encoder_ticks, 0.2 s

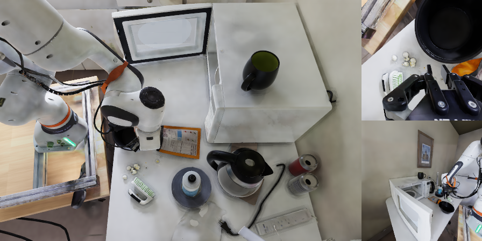R joints -23 -4 -4 -159 -7 144 28, 291 -157 106, -21 3 -98, 75 65 -14, 25. Camera 357 -515 960, 11 45 -89, 97 -24 0
1783,2007,2007,243,1969,3687,2368,25

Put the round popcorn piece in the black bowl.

1750,2049,1965,254,2026,3717,2244,26
